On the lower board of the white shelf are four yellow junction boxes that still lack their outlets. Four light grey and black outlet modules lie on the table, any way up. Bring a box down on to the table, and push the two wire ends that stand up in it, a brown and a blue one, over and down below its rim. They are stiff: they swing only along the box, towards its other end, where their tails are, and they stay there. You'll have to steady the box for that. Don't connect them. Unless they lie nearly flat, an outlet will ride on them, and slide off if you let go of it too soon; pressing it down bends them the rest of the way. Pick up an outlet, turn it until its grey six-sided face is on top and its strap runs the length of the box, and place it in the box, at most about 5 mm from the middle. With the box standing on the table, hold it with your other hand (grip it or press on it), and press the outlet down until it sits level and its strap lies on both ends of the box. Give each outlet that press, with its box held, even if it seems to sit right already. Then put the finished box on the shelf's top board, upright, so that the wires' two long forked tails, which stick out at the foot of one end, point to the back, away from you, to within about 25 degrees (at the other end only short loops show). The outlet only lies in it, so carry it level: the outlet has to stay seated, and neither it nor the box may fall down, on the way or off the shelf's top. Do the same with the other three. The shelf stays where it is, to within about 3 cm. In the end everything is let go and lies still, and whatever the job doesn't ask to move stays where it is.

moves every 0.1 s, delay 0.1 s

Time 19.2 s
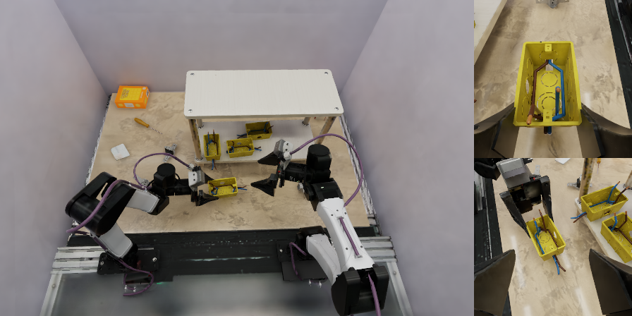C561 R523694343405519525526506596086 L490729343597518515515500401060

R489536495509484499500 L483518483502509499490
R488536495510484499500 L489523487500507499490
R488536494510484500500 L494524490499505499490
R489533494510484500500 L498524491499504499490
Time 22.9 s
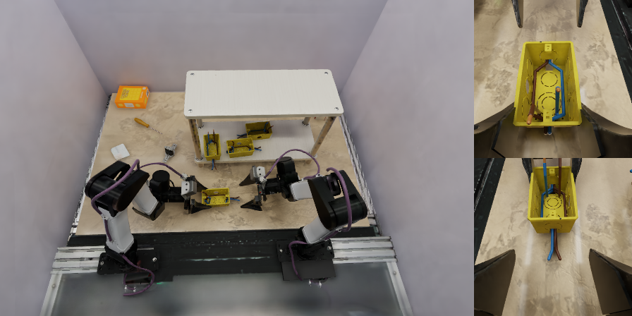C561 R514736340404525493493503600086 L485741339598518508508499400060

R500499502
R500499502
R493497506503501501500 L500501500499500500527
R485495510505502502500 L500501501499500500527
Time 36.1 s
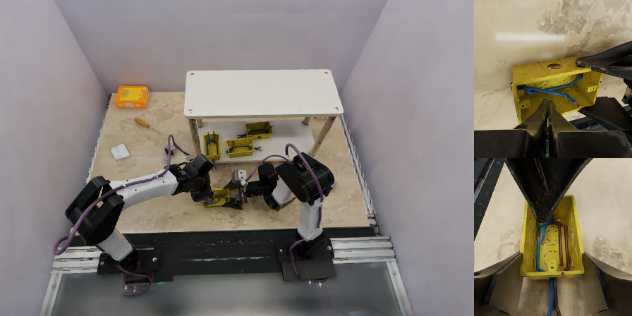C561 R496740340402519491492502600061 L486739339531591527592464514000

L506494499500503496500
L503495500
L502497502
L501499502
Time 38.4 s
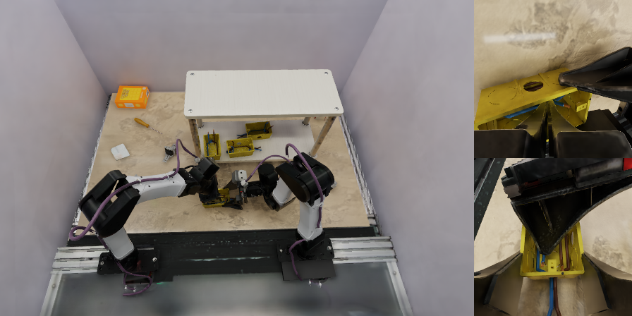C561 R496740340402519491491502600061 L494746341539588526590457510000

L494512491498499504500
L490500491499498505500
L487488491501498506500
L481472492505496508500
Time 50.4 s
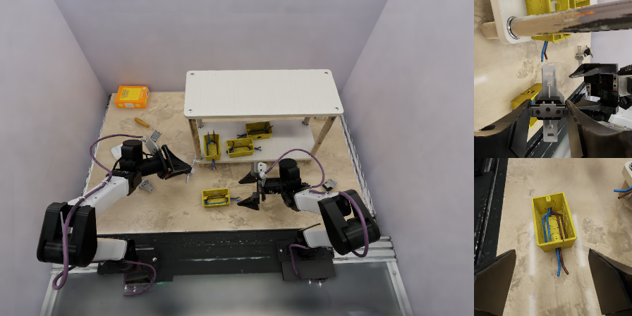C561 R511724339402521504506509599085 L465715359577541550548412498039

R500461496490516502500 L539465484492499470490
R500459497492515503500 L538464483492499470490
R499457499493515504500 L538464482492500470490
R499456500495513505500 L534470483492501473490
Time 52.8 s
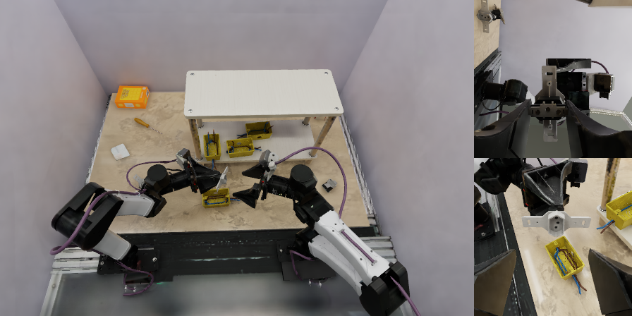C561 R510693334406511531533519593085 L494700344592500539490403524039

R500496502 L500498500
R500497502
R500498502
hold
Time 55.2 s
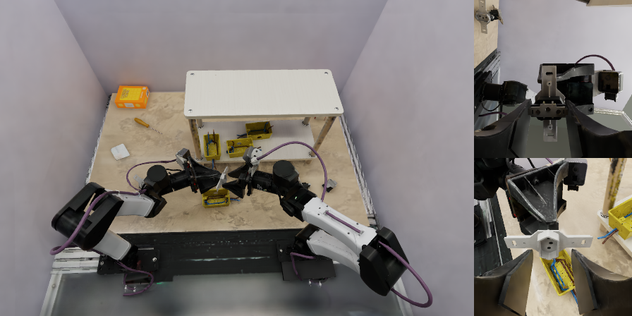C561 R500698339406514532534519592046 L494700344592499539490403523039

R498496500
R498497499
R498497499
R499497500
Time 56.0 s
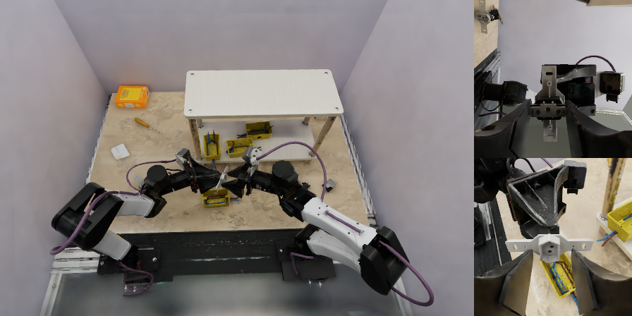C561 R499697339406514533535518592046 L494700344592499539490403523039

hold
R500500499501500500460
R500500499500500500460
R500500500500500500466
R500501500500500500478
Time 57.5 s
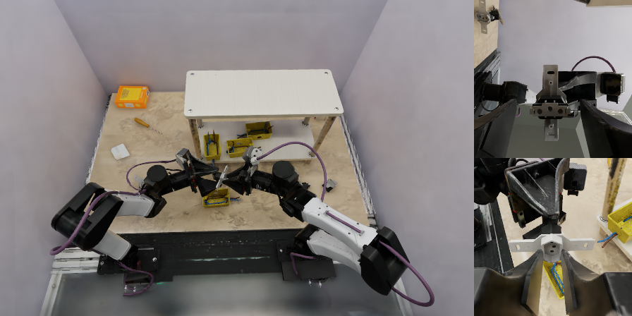C561 R499696339406513533534518592022 L494700344592500539490403523076

R501503499 L500500500500500500508
R501503499 L500499501500500500505
R501503499
R501503499
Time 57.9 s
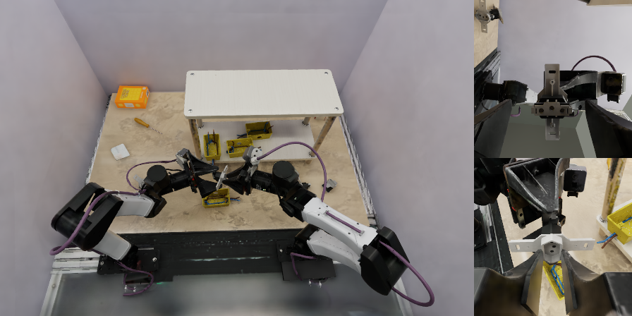C561 R499696339406512533534518592022 L494700344592500539490403523085

R501503499
R501503499
R501503499
R501503500 L488499496502503499500
R501504500 L476499492503507498500
R501504500 L464502495504506499500
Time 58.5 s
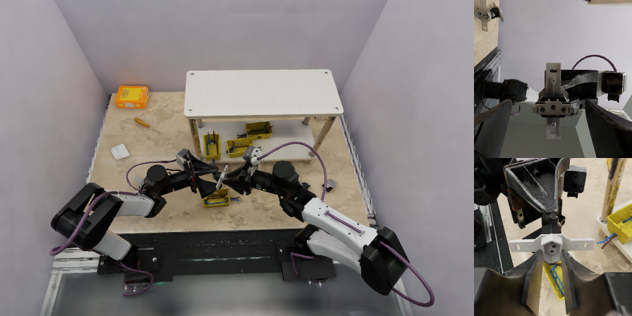C561 R499696339406512533534518592022 L493700344593500537490403523085

R501504500 L458508496504504500500
R501510501495503496490 L467512494506505503500
R501516502491505492490 L476514492510506506500
R501519501487508489490 L483514489516508508500
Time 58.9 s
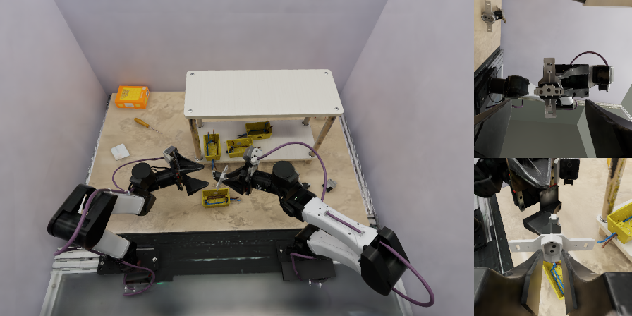C561 R500697339407514533535519592022 L482701346593499536490403521085

R498517500485509487490 L484516488519508509500
R496510501485510488490 L484518488521508509500
R496506503485511488490 L484518489522508509500
R497508503485512487490 L485519488523508509500
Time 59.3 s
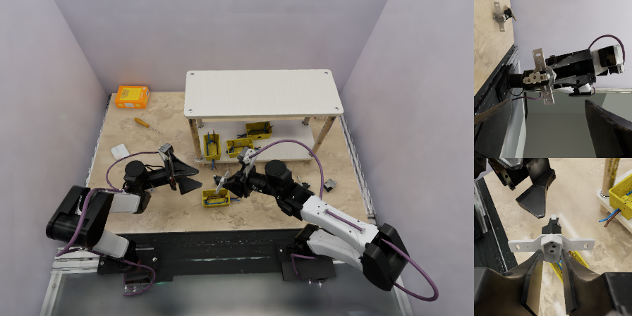C561 R499702338412529536544525586022 L477703344595499530498400503085

R497509502485512487490 L485519488524508509500
R497509501485512487490 L486519489524507509500
R498509501485512487490 L487520489525507509500
R499508501485512487490 L489521490524506508500
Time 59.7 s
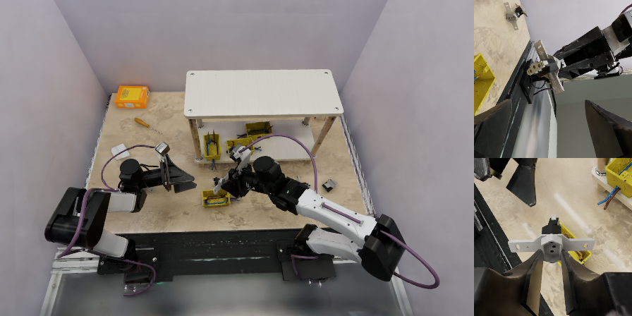C561 R498705339420545539555530578022 L473706342597501524506402480085

R499508500486512486490 L490522491524506508500
R498507499486513486490 L492524491523506508500
R498507498486513486490 L494525491523506508500
R499508499486513486490 L495525493523505508500
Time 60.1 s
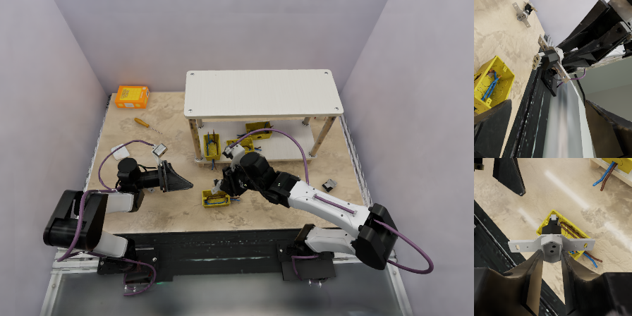C561 R497708339431561539566531568022 L471710340598503520511410457085

R500508499487513486490 L496526495523503508500
R500508499487513486490 L496527496523503508500
R499507498487513486490 L496527496524503509500
R499506498487513486490 L497528495524503509500
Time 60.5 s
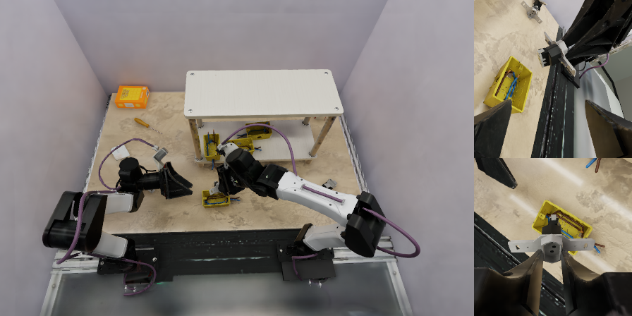C561 R496711339444574537577529556022 L470715339598506517516424437085

R500506498487513486490 L497528494524503509500
R500506497487512486490 L498529494523504509500
R501507497487512485490 L498530493522504509500
R501506497487512485490 L498531492522504510500
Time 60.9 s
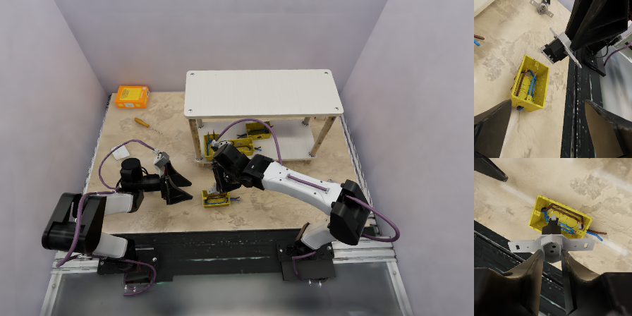C561 R494713339458585533586526544022 L469719340598509516518444419085

R501506496487512485490 L499531492521504510500
R502506496487512485490 L499531491521504510500
R503506495487512484490 L499531491521504510500
R503507495487511484490 L499531490520505511500
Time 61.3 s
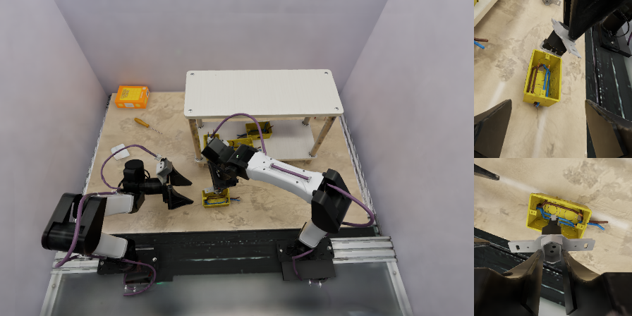C561 R492715340472592526593520532022 L469724339598514514518466408085

R504507495487511483490 L500531490520506511500
R505507494486512483490 L501529493521506510500
R506507494486512483490 L503526496523505509500
R506507495488511485490 L506529495515504507500
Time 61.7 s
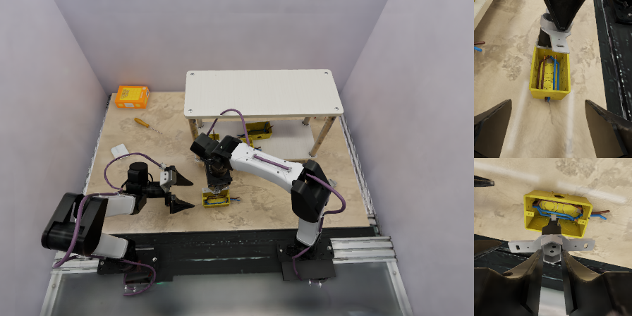C561 R490718341486598517597511521022 L470729339597519513515490402085

R507506496490509487490 L508532494506502505500
R507504496492508489490 L508530494500501503500
R507505496495506492490 L504521496
R507506496496504494490 L501512497
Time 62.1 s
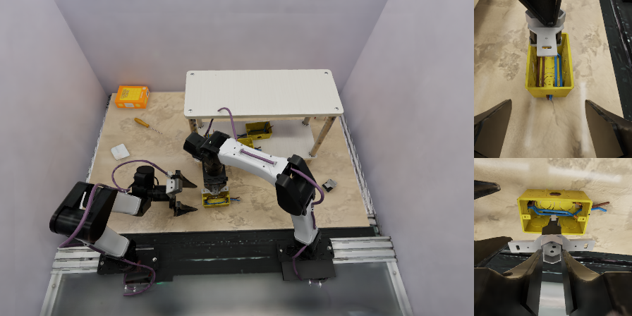C561 R489720341496599510599503514022 L473736338597522510511499401085

R508508496497502495490 L499507497
R509510497498502495490 L499509494497498501500
R508513496498502495490 L499510493496498502500
R508515496498501495490 L499510493495499502500
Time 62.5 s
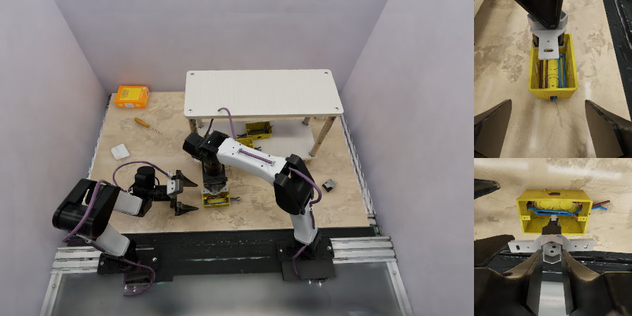C561 R489721341497600509599502513022 L473736339597521511511502401085

R507514498498501496490 L499507496496499501500
R506511499498501496490 L499504498
R506508499498501497490 L499503498
R506507498498501496490
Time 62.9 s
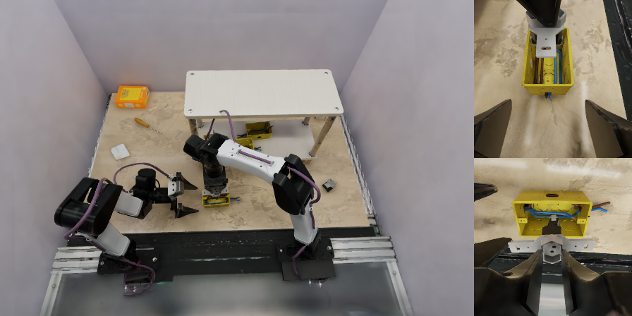C561 R489723341497600509599502512022 L473738337597523512512499401085

R506507497498501496490
R507506496498501496490
R507506497498501496490
R506504497499501497490
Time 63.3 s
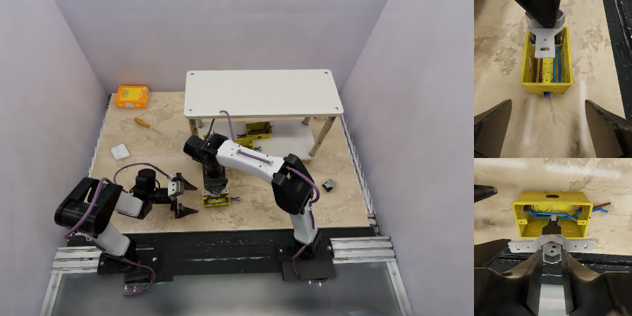C561 R489724341498600508599501512022 L473738337597523512513498401085

R505502498
R504501498
R503499499
R502499500
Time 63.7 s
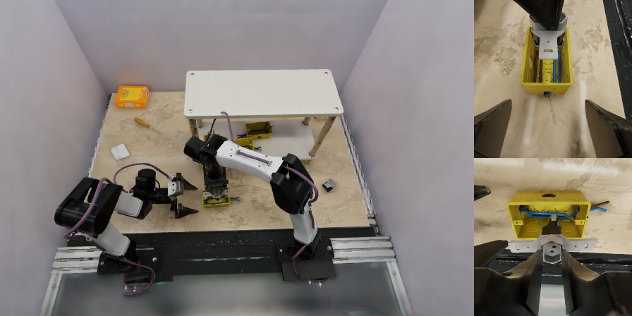C561 R490725340500600507599500512022 L473738337597523512513498401085

R502499500
R501499501
hold
hold
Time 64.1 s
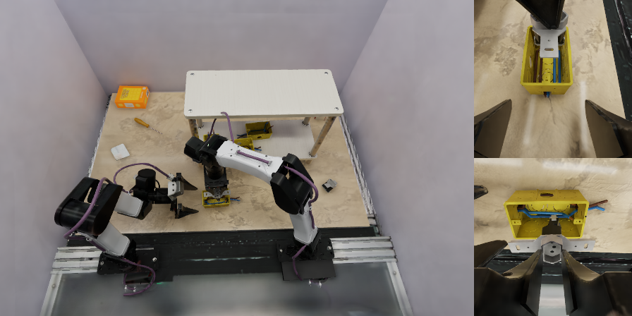C561 R491725340501600507599499511022 L473738337597523512513498401085

hold
hold
L508496506502500499500
L516493513504499497500
L522496512503499497500
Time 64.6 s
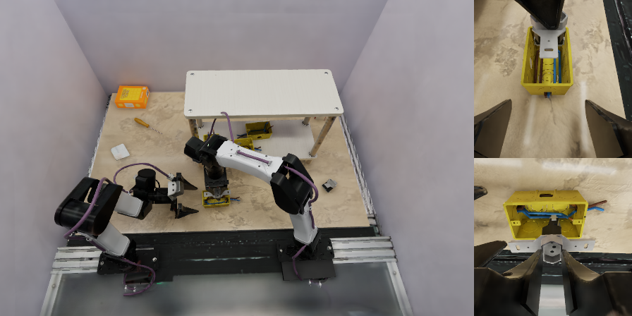C561 R491725340501600508599498511022 L474738337597522512512499401085

L525499511502499497500
L524498513503498497500
L522496515504498496500
L518495515504497497500
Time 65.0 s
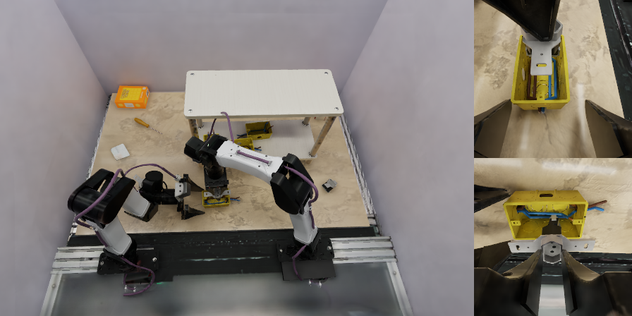C561 R491725340501600508599498511022 L480740336597521509510497401085

L513497514503497497500
L510499512503498498500
L508502510502498498500
L508504509
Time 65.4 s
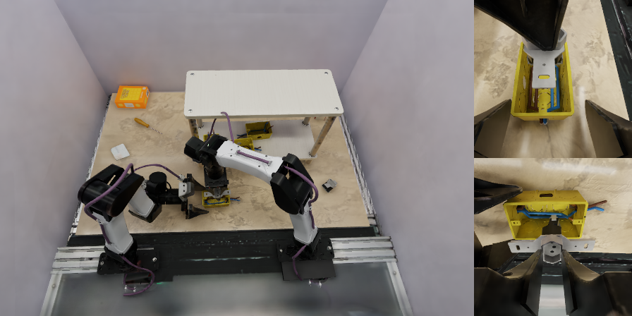C561 R491725340501600508599498511022 L483741337598519510511497401085

L508503508
L507502508
L506499509503499499500
L505497509503499499500
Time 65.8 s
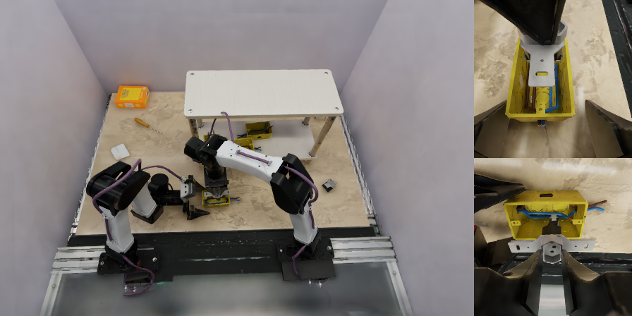C561 R491725340501600508599498511022 L484743337598519510511497401085

L505497509
L505497508
L505497508
L504498507
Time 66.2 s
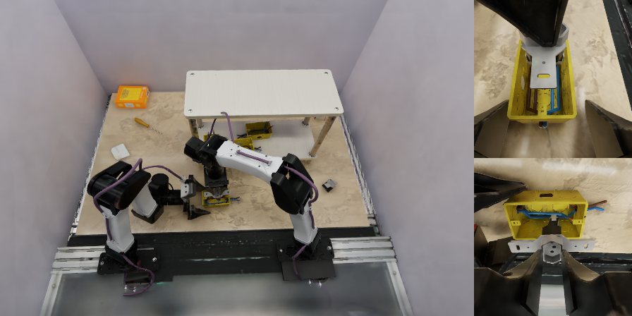C561 R491725340501600508599498511022 L484743338598519510511498401085

L502500504
L500501502
hold
hold
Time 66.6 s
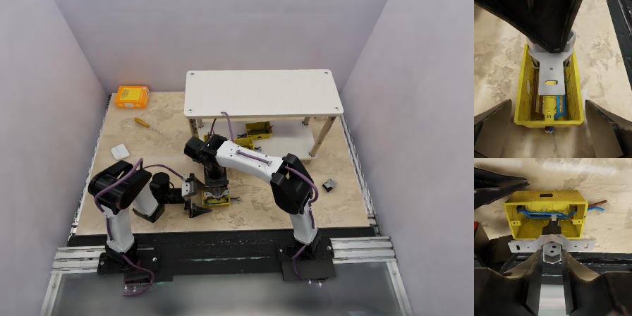C561 R491725340501600508599498511022 L485742339598518511512499401085

hold
L500500500499500500460
L500500500499500500460
L500500500500500500460
L500500500500500500460
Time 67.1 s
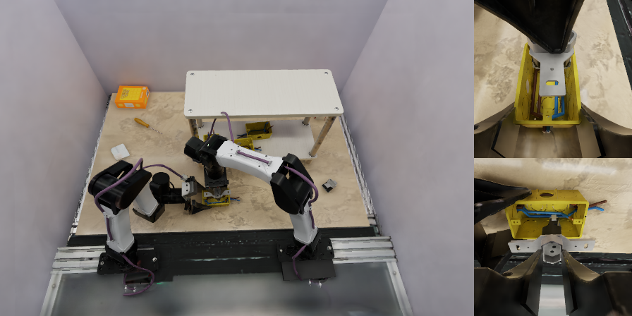C561 R491725340501600508599498511022 L485742340598518511512499401060

L500500499500500500460
L500500499500500500460
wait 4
R497505503498501501490
R494511505497502503490
R493511504497502503490
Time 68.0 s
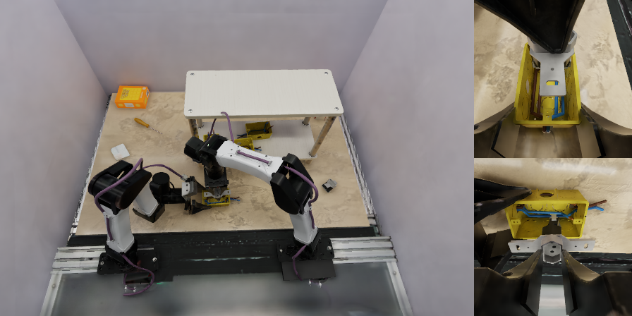C561 R491725340501600507599499511022 L485742340598518511512499401060

R493516503497501503490
R495519500497500501490
R496522498
R496521498
